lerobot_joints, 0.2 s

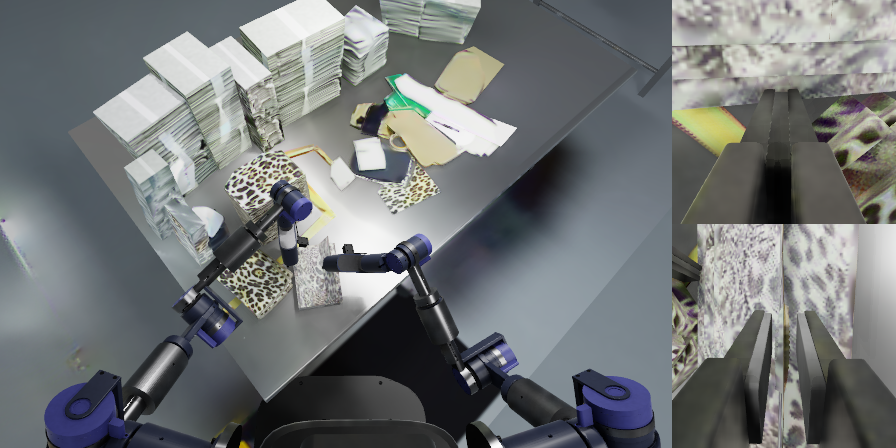R joints 128 -98 -101 -82 17 89 30, 493 29 90, 30 47 -83, 15 -88 -44, 10. L joints 33 93 -55 -53 -40 109 33, 529 158 43, -21 -3 -98, -97 -15 21, 0. Camera 3 47 1310, 46 -2 -89, -1 -100 2
{"right_j1.pos": 128.0, "right_j2.pos": -98.1, "right_j3.pos": -100.5, "right_j4.pos": -82.2, "right_j5.pos": 16.7, "right_j6.pos": 89.1, "right_j7.pos": 29.5, "right_grip.pos": 12, "left_j1.pos": 32.7, "left_j2.pos": 92.8, "left_j3.pos": -55.0, "left_j4.pos": -52.9, "left_j5.pos": -39.9, "left_j6.pos": 109.3, "left_j7.pos": 32.5, "left_grip.pos": 0}

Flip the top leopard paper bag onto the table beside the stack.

{"right_j1.pos": 128.3, "right_j2.pos": -98.2, "right_j3.pos": -100.7, "right_j4.pos": -82.1, "right_j5.pos": 16.6, "right_j6.pos": 89.2, "right_j7.pos": 29.5, "right_grip.pos": 0, "left_j1.pos": 32.7, "left_j2.pos": 92.8, "left_j3.pos": -55.0, "left_j4.pos": -53.0, "left_j5.pos": -39.9, "left_j6.pos": 109.3, "left_j7.pos": 32.5, "left_grip.pos": 0}
